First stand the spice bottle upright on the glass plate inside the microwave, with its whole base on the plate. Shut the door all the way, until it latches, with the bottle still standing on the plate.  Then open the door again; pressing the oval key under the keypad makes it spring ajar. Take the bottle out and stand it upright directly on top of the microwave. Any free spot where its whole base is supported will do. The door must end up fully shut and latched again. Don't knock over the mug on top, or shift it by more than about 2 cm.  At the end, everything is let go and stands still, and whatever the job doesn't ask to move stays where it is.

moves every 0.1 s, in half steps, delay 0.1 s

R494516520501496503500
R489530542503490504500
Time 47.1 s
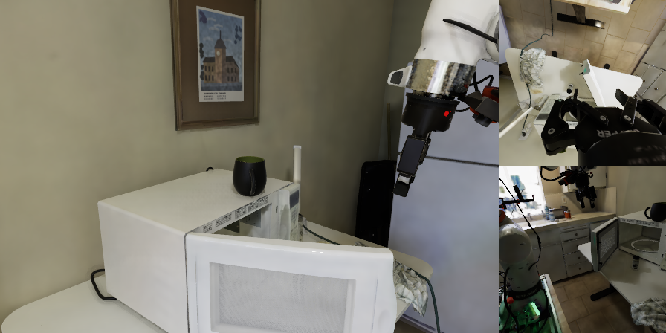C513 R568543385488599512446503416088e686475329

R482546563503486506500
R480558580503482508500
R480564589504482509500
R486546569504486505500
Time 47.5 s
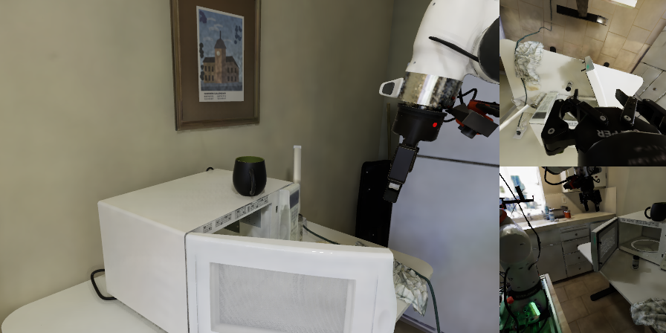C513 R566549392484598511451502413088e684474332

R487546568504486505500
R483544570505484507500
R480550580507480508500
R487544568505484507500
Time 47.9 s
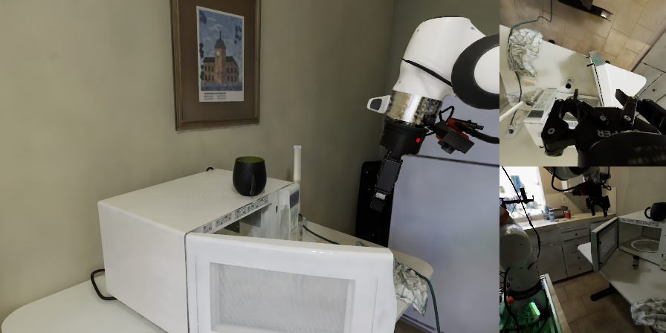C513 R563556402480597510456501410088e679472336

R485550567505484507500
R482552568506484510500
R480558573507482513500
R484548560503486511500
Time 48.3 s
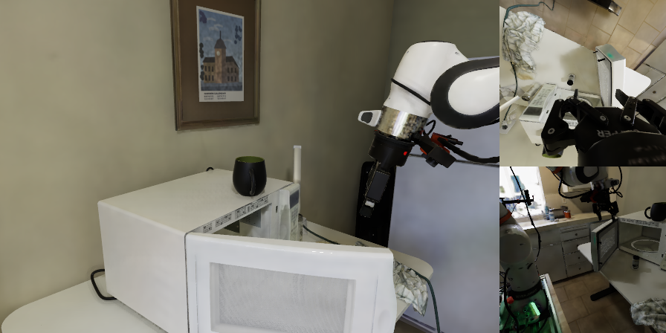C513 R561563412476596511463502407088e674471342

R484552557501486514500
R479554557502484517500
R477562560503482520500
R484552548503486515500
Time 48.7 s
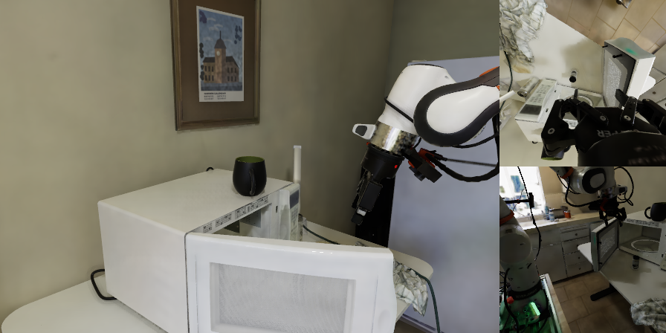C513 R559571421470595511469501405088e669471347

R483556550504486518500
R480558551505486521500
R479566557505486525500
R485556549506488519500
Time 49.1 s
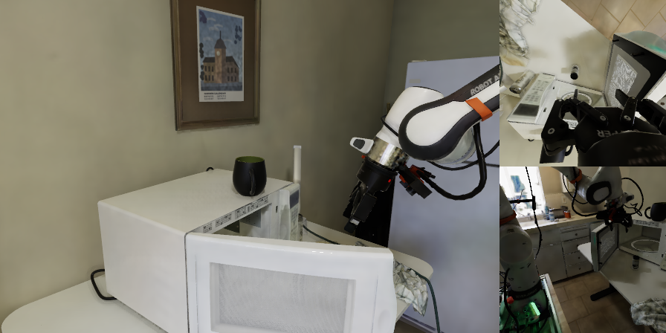C513 R557580428460591509476499403088e663471354

R489562551507488522500
R485560549508488524500
R485546542509492521500
R484552552511490522500
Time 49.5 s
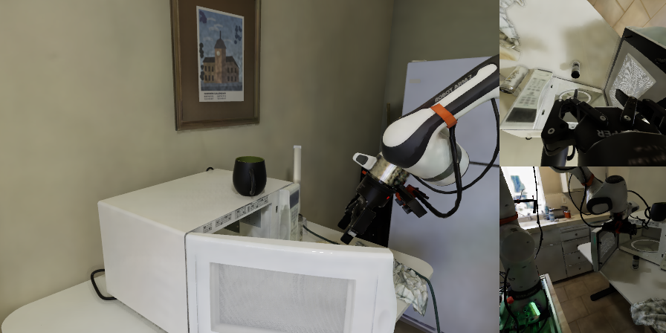C513 R556589433450586507481497402088e656472359

R484536543509494516500
R481548549508492523500
R482560551510492528500
R482564551508490531500
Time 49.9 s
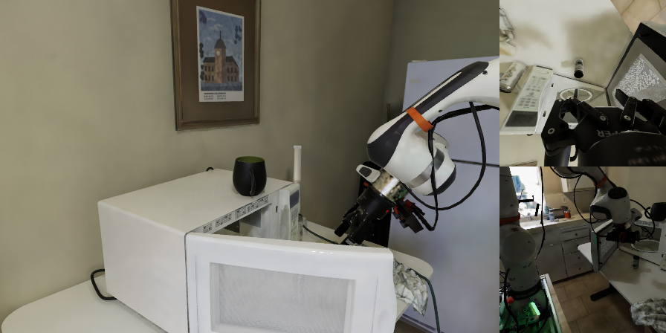C513 R555596438441581508484498401088e648475363

R484572557508490536500
R483574561509490539500
R485566558508492536500
R487560554508492531500
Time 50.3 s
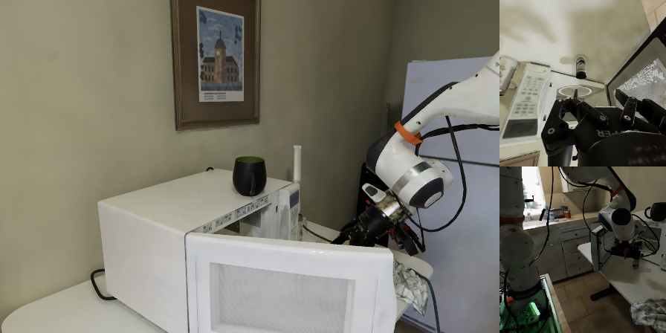C513 R555607442428569506489497401088e640479370

R485552549508494527500
R483542541508494524500
R484534535507496522500
R486526531506498519500
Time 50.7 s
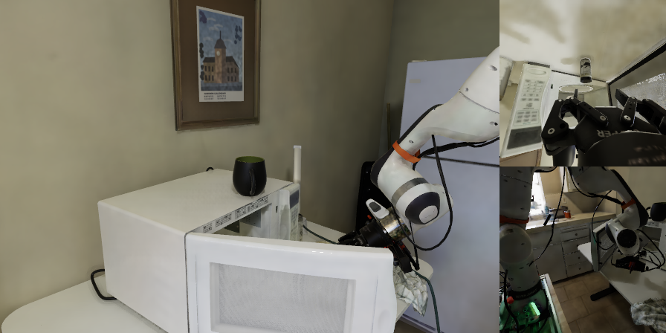C513 R554616447420560505493498400088e634485378

R490514527506498514500
R491510525507500513500
R492506523505500512500
R492508523504500514500
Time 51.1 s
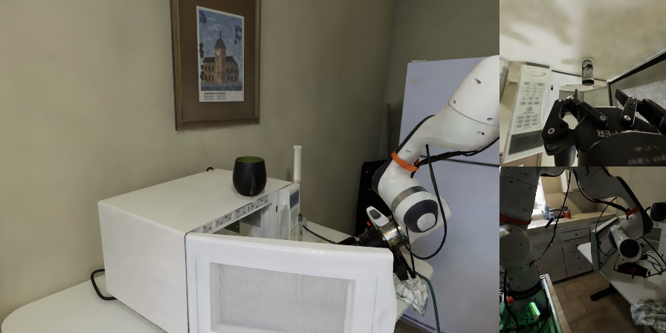C513 R553620449417555504494498400088e631488382

R494510524504500514500
R496512525504500514500
R497510523505500512500
R497504519504500509500
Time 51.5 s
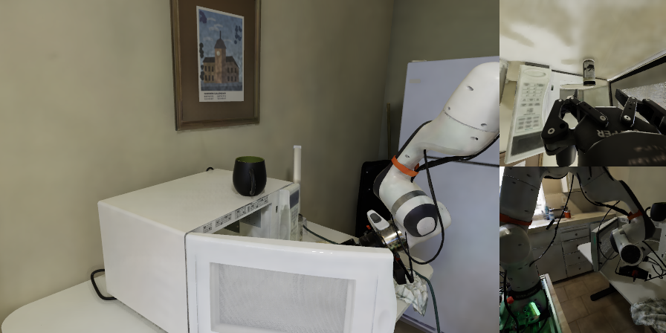C513 R553622450414552503495498400088e629491384

R496498516505500507500e487510502
R494494515506500506500e489506499
R493492512504502505500
R493494510504502505500
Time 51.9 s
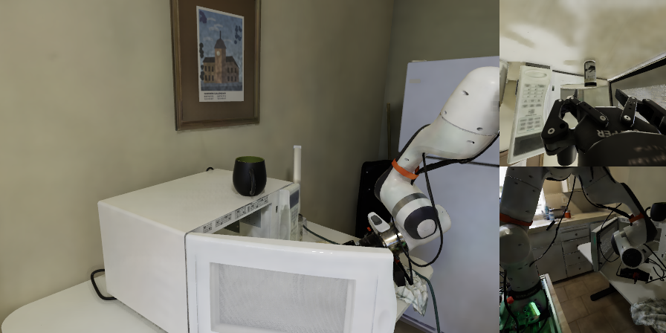C513 R553623451413550503495498400088e628492386

R494496506
R497498505
hold
hold
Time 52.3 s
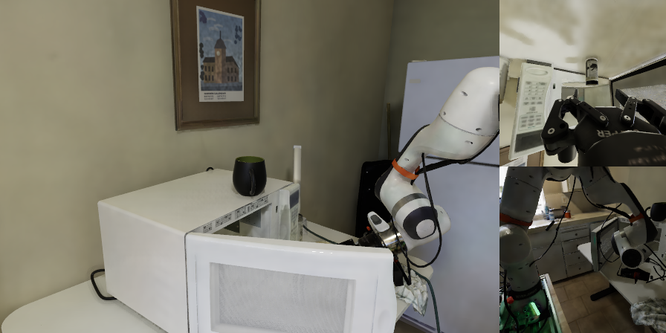C513 R552622452413548505495500400088e628492385

hold
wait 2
R480516499
R459532501
R438552501
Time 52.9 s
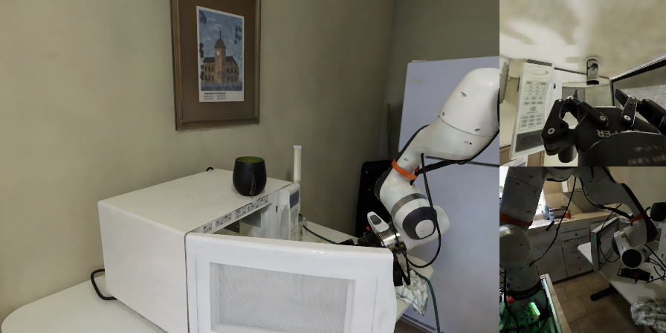C513 R551622452412548505494500400088e626493386

R423566500
R438558501
R446554503
R455546508e457544504
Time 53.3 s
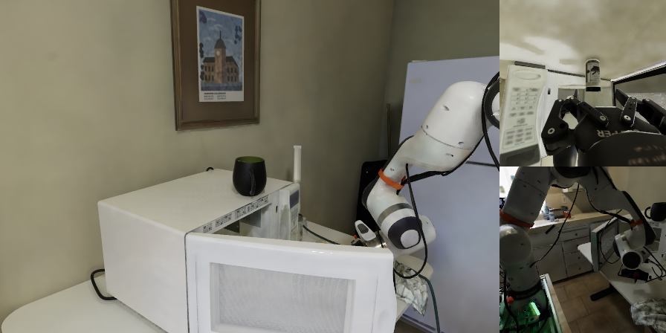C513 R542629452412547504495500400088e620499387

R459538510e460540499
R457536509
R459536505
R460536506
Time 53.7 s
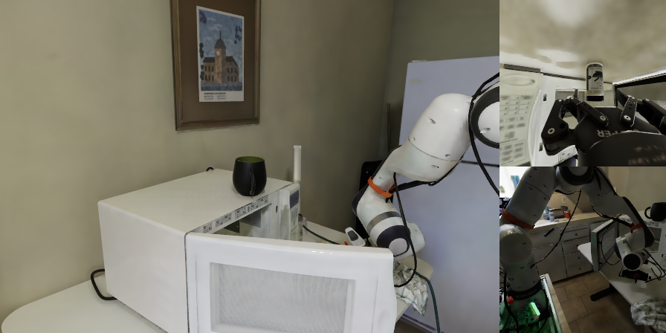C513 R536634452412547504495501400088e615505387

R475528509
R486520509
R494510506497502496460
R499504506497502496460
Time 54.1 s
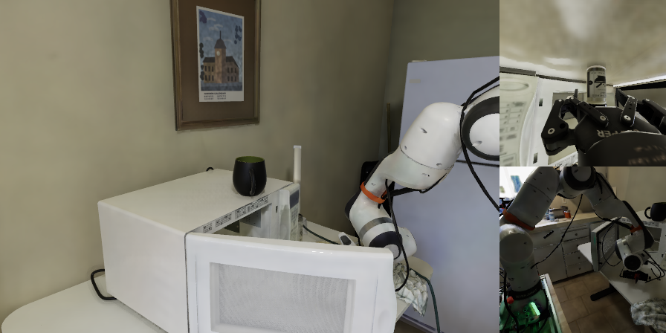C513 R532638452412547504496501400087e612509388

R500502504497502496460
R501502503497504496460
R504504502497502496460
R503504499496502498460
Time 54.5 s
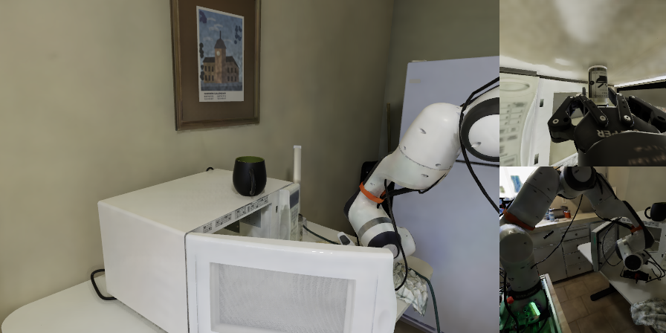C513 R531638453412548505495501400051e611509388

R501502498498500499460
R502502496498500499460
R502502496498500499460
R502502496498500499460
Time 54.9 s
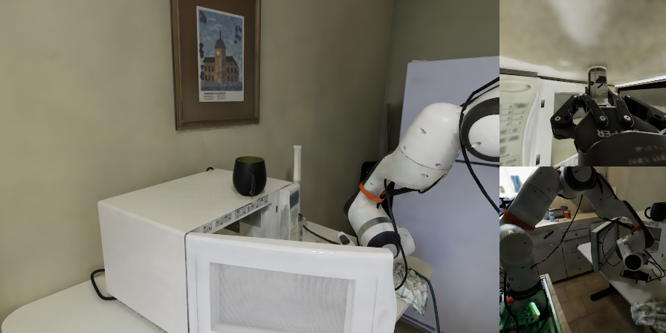C513 R531638453412548505494500400043e611509388

R502502496
R502502496
R502502496
R503502495
R505492496
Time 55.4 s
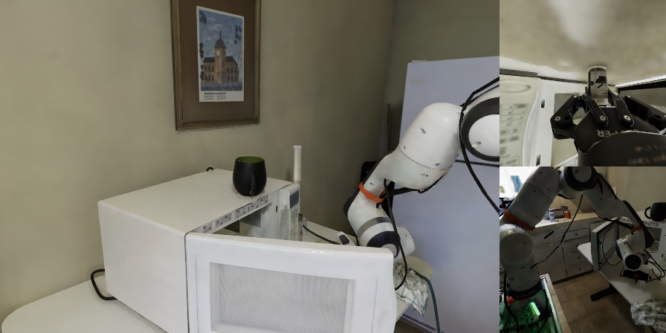C513 R531638454413548505494500400043e612509388

R505482496
R505454496e509468475
R505426496e518450466
R495394497502504501490
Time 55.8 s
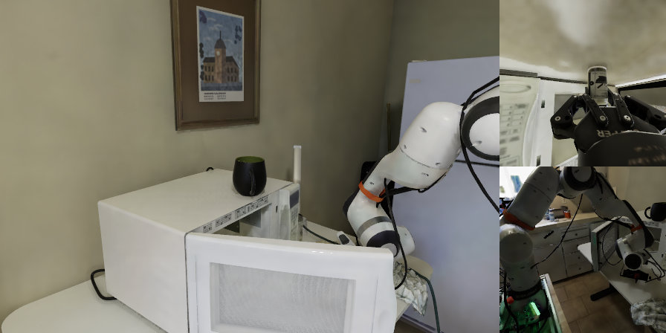C513 R531637454413549505494499400043e612508387

R487368495502508501490
R477380492502514501490
R475406491501518503490
R478434491501518503490
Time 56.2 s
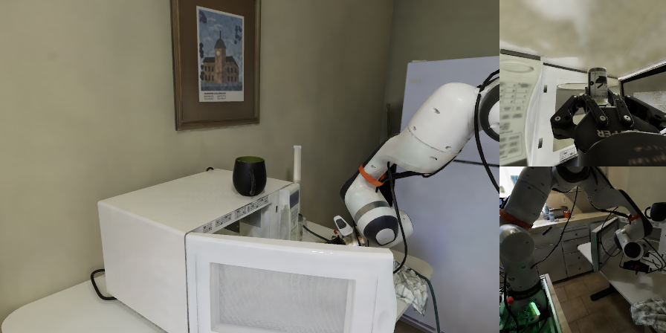C513 R528625455414550509490500401043e614501383

R482456495500518504490
R485468499500516504490
R485472503502516505490
R481472506502516505490
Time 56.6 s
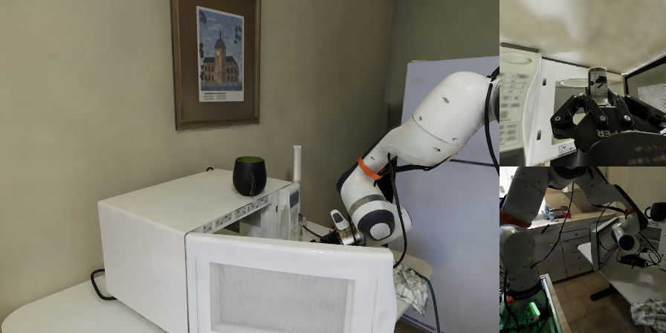C513 R526621453415551515482500402043e615498379

R478470507503516506490
R476468508503514506490
R477470508505510507490
R484470509506506506490e494496481
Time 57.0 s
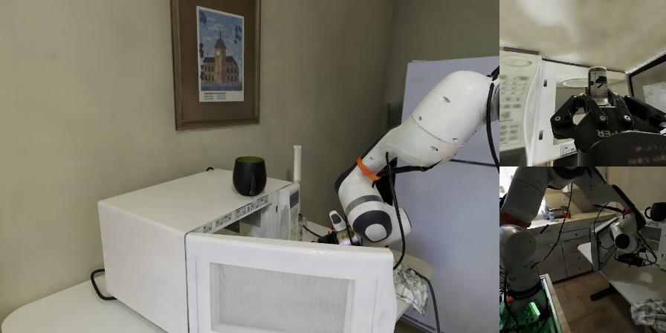C513 R524621453417551520476498403043e614498377

R489472512506504506490e497496485
R491474513506504506490
R493476512506504506490
R493476512506504506490
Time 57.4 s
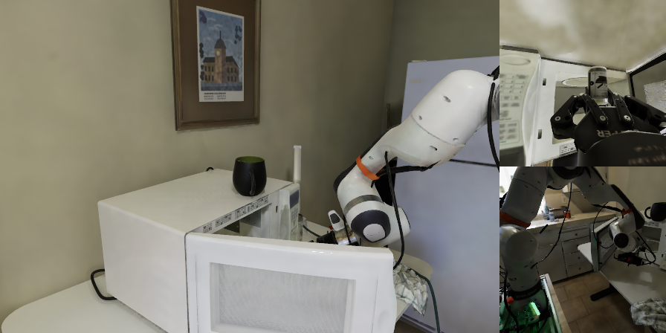C513 R523620453417551521474498403043e614498376

R493480510506502506490
R494484506505500503490
R496488503
R498492499
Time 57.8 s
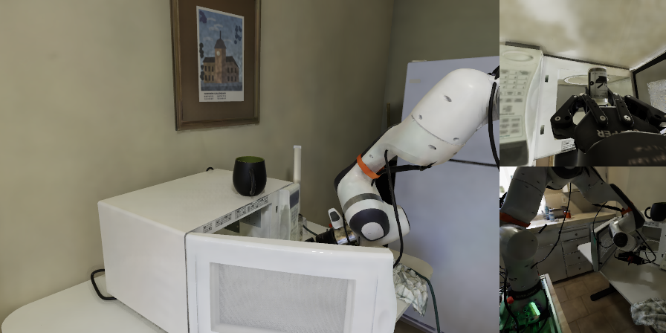C513 R522618454416550524473500404043e613498375

R500496500
R501498498
hold
hold
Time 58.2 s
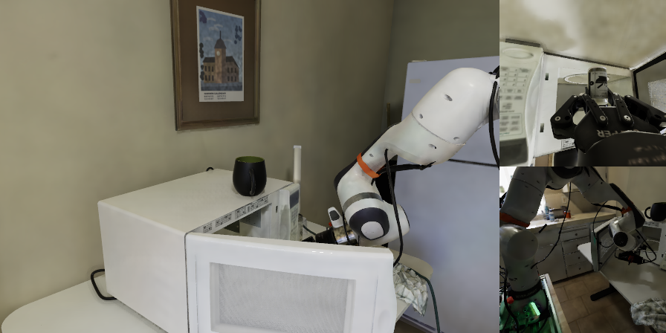C513 R522617455416549524473501404043e613498375

R474500502
R447502506
R420506510
R399516515498504499490
R395528519496506495490
R391536522496508495490
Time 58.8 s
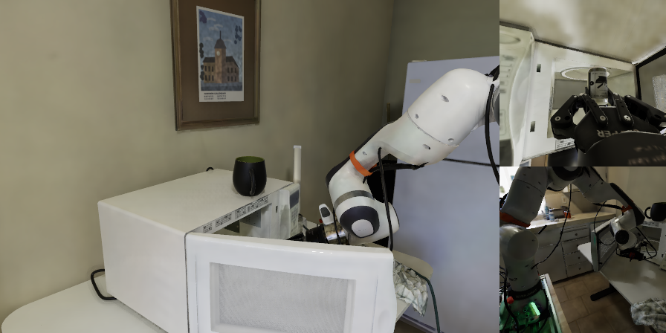C513 R513614455414546523474501403043e611500374

R389538525496508495490
R390538528496508495490
R421536526497508494490
R422536529497508494490
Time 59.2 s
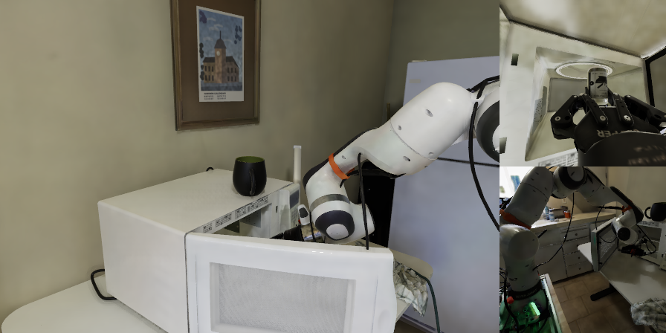C513 R498615456415546524473501404043e604508375

R417536533497508494490
R417532533496508495490
R412534533497508494490
R417536533495508493490
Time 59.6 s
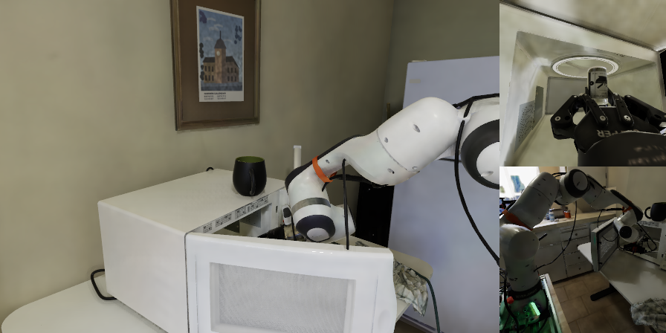C513 R487615459415546526471501404043e600517375

R424536532497506494490
R441534530497506494490
R455540530498506495490
R464544529498506495490
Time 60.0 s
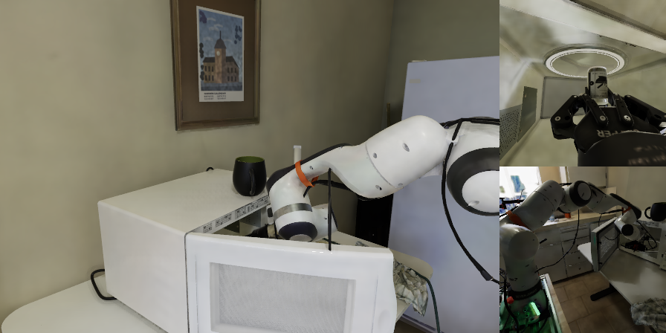C513 R478617461416547527470500405043e596527376

R470544527497506496490
R477542522497506496490
R485540519497506496490
R492540516497506496490
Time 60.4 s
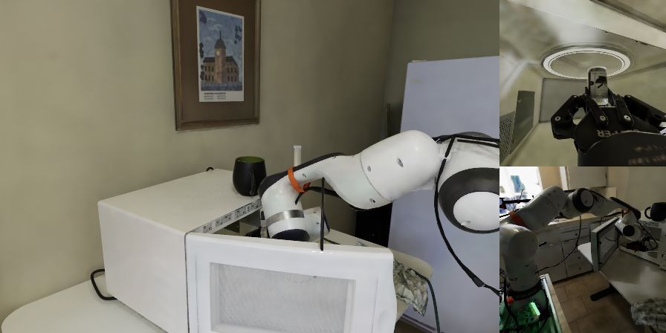C513 R474620463416547528469500405043e594533377

R495540513497504496490
R498540512497504496490
R499540511497504496490
R499534511497504496490
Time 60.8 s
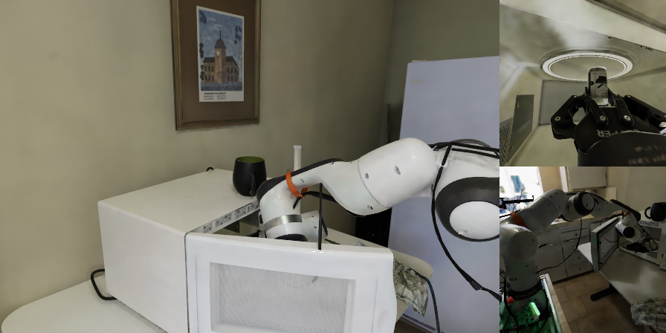C513 R473622464416547528469501405043e593537378

R500528509497506496490
R500522509497506496490
R502520510497506496490
R503520508495506497490
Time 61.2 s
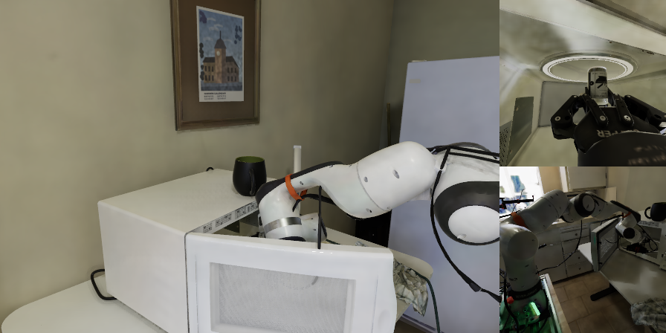C513 R473624464416547528469501405043e593538378

R503522508495506497490
R501520507
R500516504
R498508504
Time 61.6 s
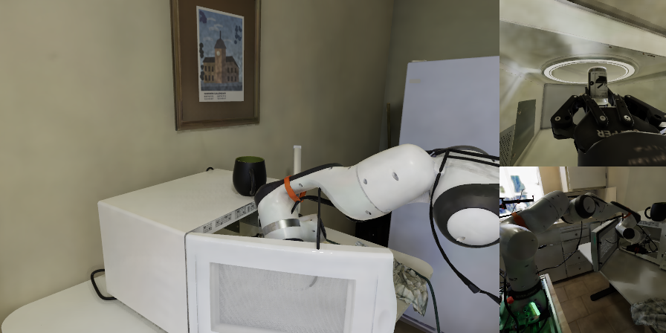C513 R473625465417548529467500406043e593540379

R500506500
R501506498
R504506497
R504506497
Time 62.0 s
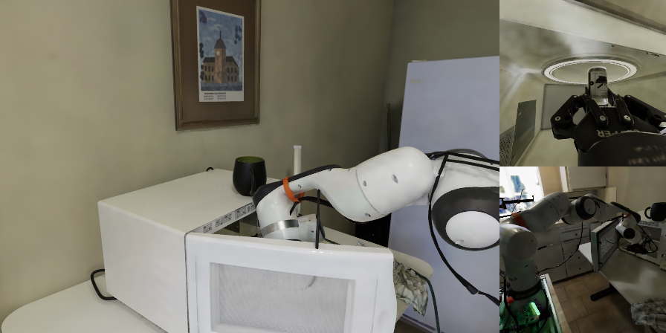C513 R472626466417548529466499406043e593541379

R504504497
R504504497
R504504497
R504504497
R504504497
R504504497
R504504497
R504504497
R504504497
R504504497
R504504497
R504504497501498498530
R504502497501498498530
R532498487501498498530
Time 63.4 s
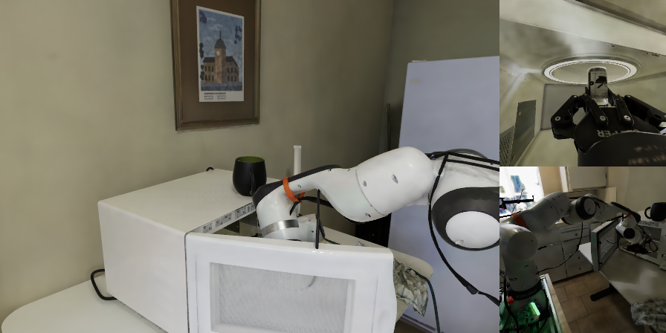C513 R473626465418549529467500406047e593541379

R554488479500500500523
R573466473499496502460
R584444470499492502460
R592430467499488502460
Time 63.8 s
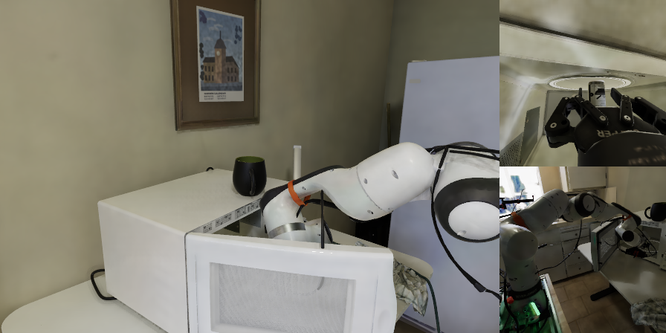C513 R480631464420552528467500406066e594536379

R574430471501490503460
R576430472500486500460
R580430472499482497460
R588430474498478495469
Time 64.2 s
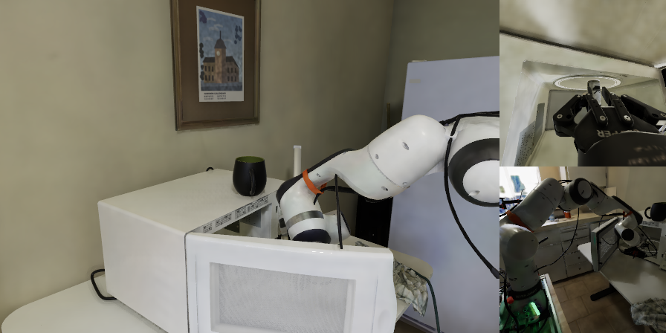C513 R492627460420555524471500404027e598522378

R574434480498484499478
R579416470496484491488
R589402456493484483500
R574378437491488470500
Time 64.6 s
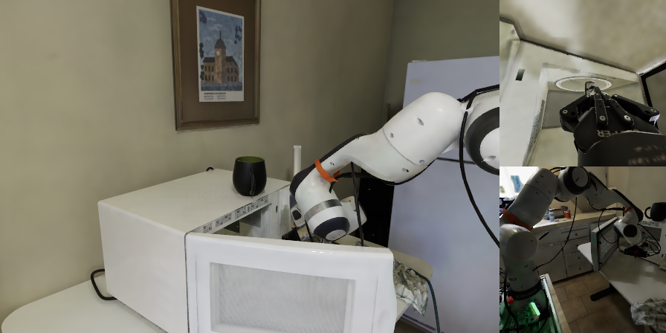C513 R504623457423561516481501402000e604510377

R560360425490498463500
R539356421491506461500
R521382434495510470500
R516394440496512473500
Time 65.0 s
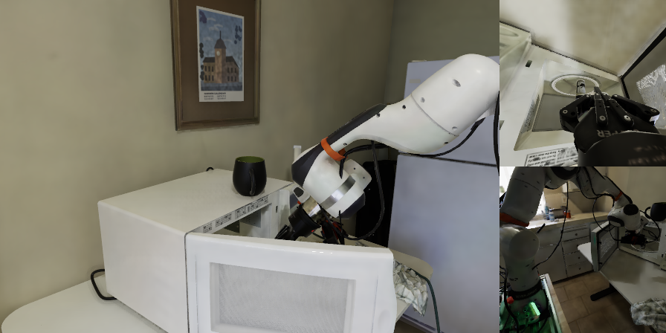C513 R511608447436576509486500401000e612496370

R519424465497512480500
R520416467494516477500
R515426476496516482500
R511404458492518476500
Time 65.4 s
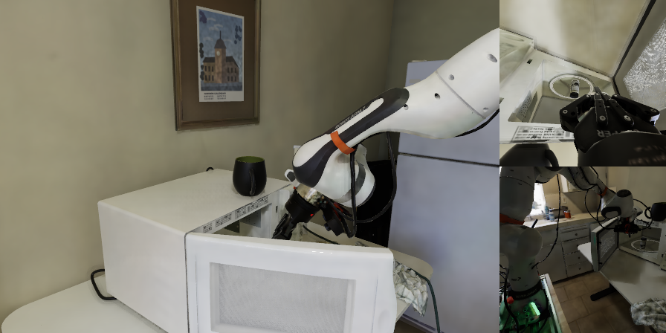C513 R512599439448585510482501402000e617489361

R509382439489526474500
R508362425488536471500
R505350417487544477500
R501348417487550482500e568458470
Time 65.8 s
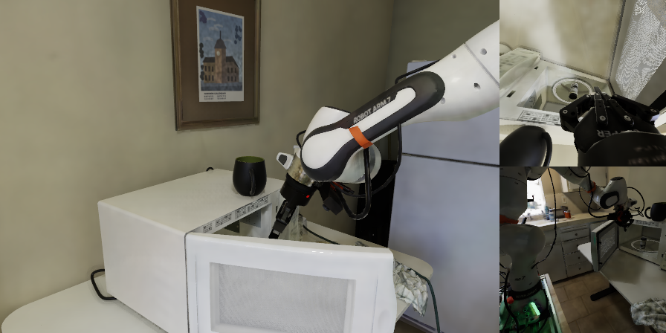C513 R514586430465593513471503404000e622485353

R497360412487552486500e560464480
R495368407488554489500
R492398408490548493500
R488424408493540496500
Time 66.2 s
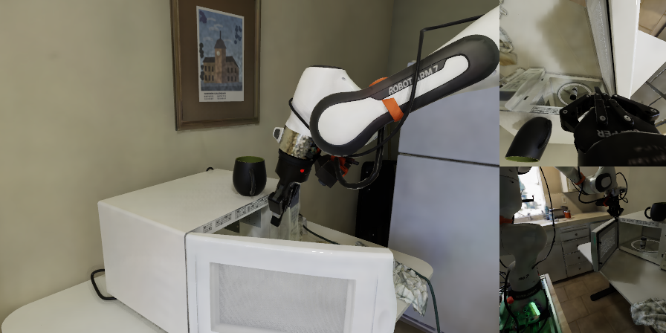C513 R514570414477596515449502414000e630480349

R483448412494534499500
R488460437496524500500
R487464439497522501500
R484462435497522501500
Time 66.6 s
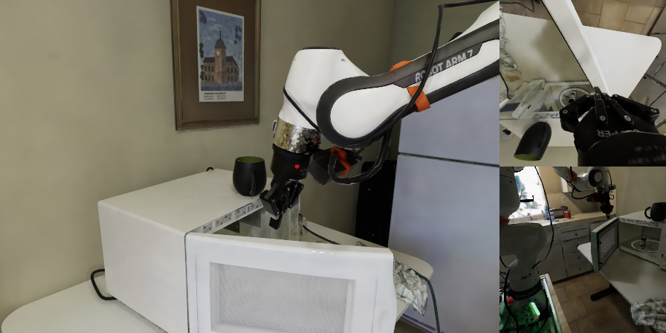C513 R512567400482597516437501422000e632478345

R482462423497524501500
R484462435496520503500
R484474435496522503500
R484488435496524500500
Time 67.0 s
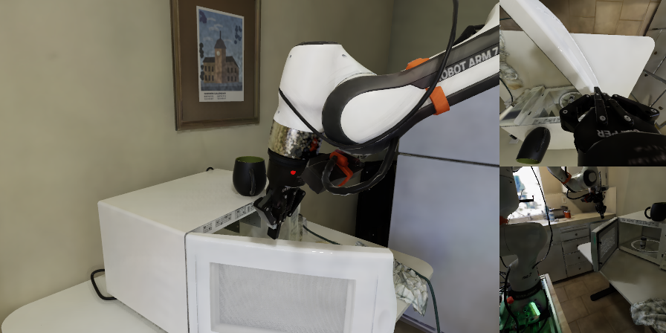C513 R510567389484597517431501428000e633478343

R487492448496522500500
R487518464497520501500e482510486
R486542479497520501500
R487552491496520500500
